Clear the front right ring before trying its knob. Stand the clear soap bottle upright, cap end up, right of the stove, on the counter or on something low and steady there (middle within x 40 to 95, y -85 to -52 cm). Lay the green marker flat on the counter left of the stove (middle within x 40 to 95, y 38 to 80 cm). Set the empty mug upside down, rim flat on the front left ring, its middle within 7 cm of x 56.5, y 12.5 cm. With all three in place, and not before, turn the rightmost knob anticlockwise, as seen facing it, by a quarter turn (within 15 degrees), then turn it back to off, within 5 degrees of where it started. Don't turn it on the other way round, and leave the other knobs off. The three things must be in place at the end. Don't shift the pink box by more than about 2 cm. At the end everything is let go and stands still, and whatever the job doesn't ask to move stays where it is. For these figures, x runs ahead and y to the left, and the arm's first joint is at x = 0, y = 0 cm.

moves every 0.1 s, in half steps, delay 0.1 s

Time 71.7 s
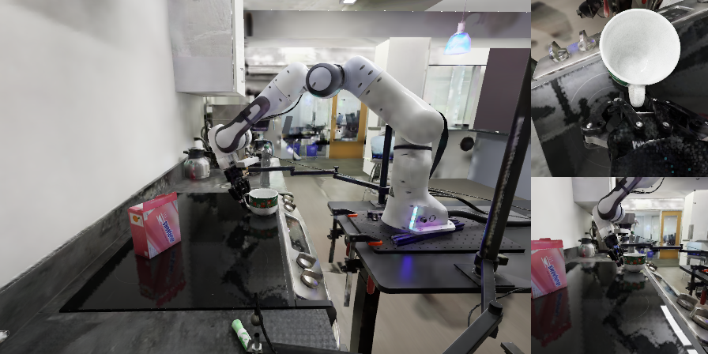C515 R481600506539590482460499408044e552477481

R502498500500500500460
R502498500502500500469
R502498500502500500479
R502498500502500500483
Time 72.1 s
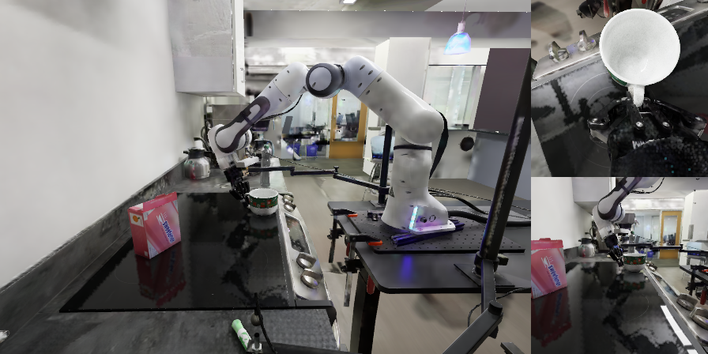C515 R481600506539590482460499408017e552477481

R502498500502500500483
R502498500502500500483
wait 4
R511462495
R519426492
R531382488
R541346485
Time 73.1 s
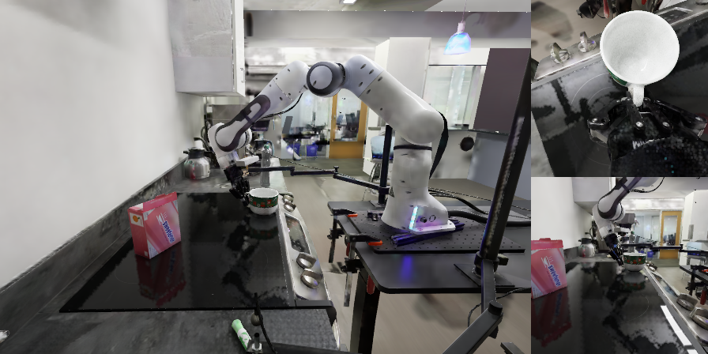C515 R481597505538591483460499408017e553474480

R551326472502496500490
R547364475
R550370464502490500490
R544404445503480506490
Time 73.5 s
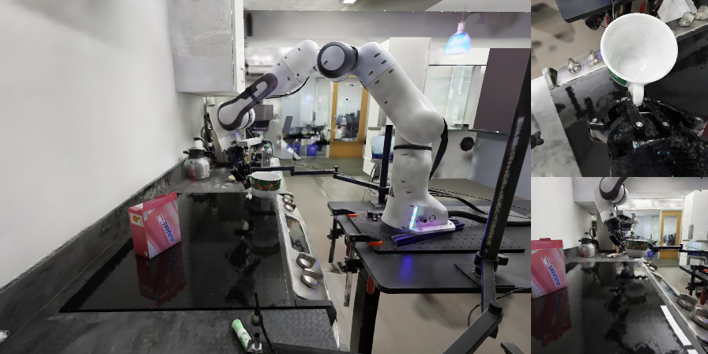C515 R484577503536592484461499408017e560461477

R538426427505468511490
R531448436505470511490
R522468431506464517490
R516478428506460521490
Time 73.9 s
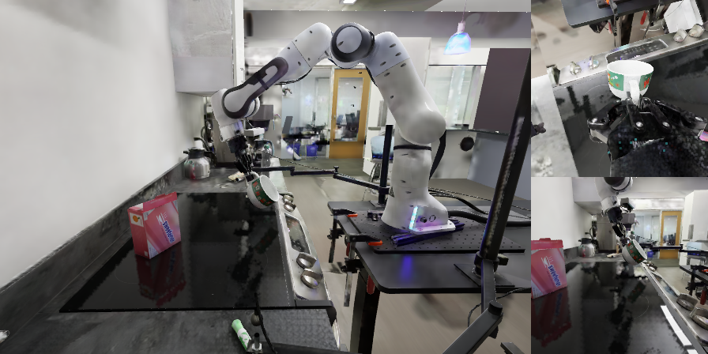C515 R486568493534594489472499404017e568451471

R513484422505454526490
R513486416505450528490
R511484414503450528490
R511482414501450528490
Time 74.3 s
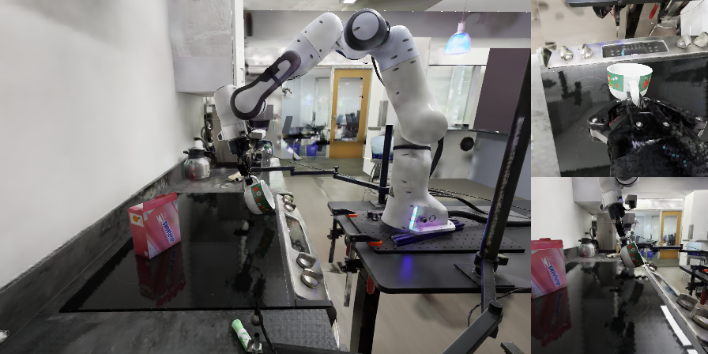C515 R486568480524597497493499400017e574445465

R507480417499450528490
R505480419499450530490
R503480419497450530490
R501480419495450531490
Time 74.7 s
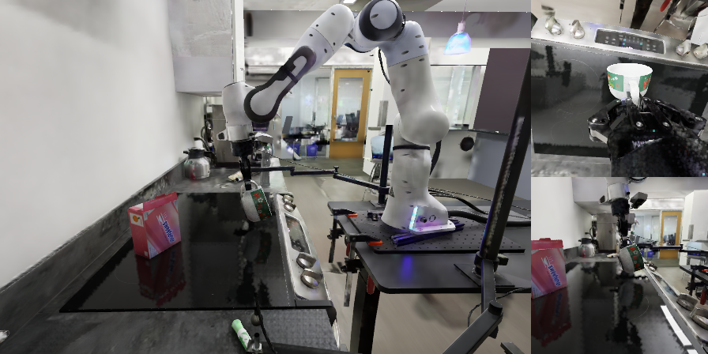C515 R485569465511599500518498402017e580441461

R501480417493450529490
R499480416491450529490
R496480412487452530490
R494478410487452528490
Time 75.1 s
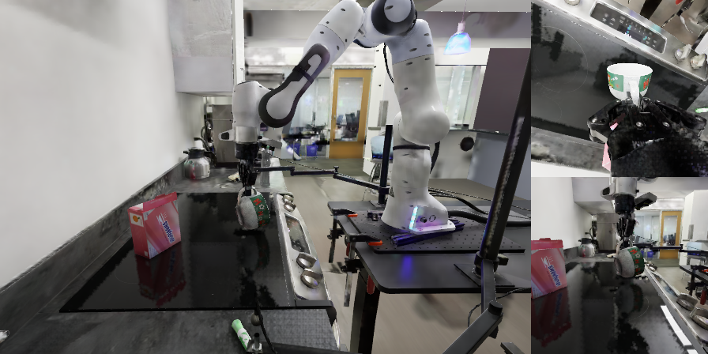C515 R485569452498600498542498409017e585438457

R494478410485452528490
R490476411485452526490
R488476411483452526490
R486476411481452526490
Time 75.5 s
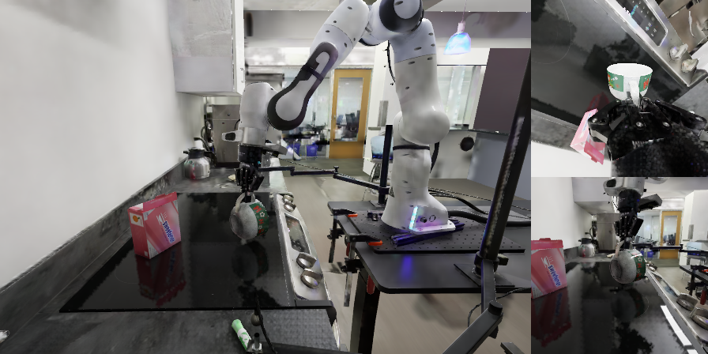C515 R485570437489599488563497423017e587437455

R484478413479454527490
R482478415479454525490
R481482418478454523490
R477484416478454521490
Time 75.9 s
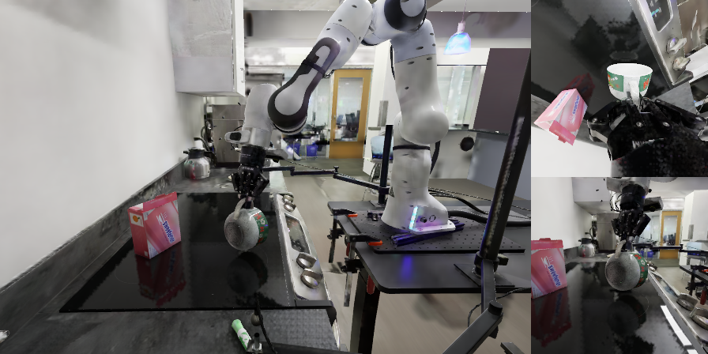C515 R486569422484595474580497440017e587437454

R472486413476454521490
R466486411474454519490
R460484434477468515490
R459484438477472513490
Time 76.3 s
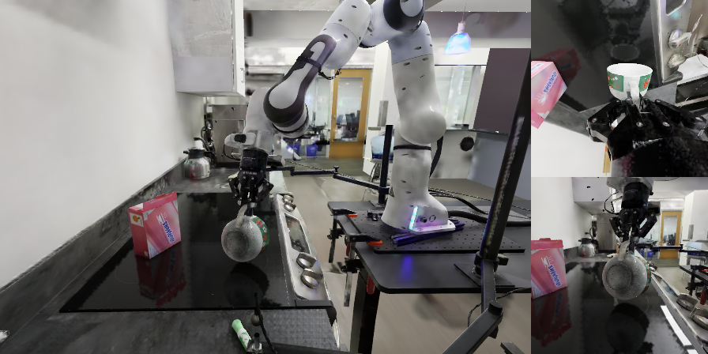C515 R487569409485591461592498461017e585438454

R461482442477474509490
R463480442477474509490
R464478450481478506490
R465478456483482506490
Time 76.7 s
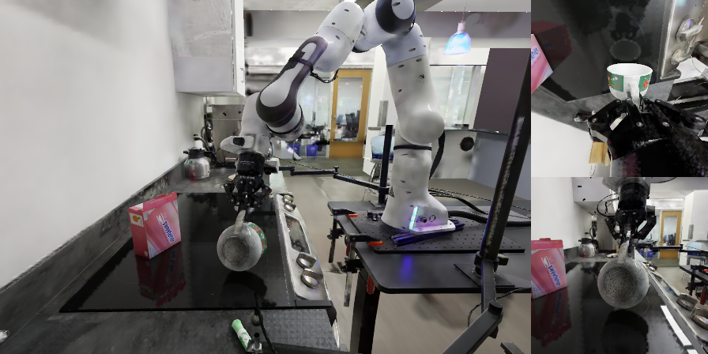C515 R486570402489588453597499474017e580440456

R467478459483484506490
R470478463483486506490
R470478467484488504490
R470476469484490504490
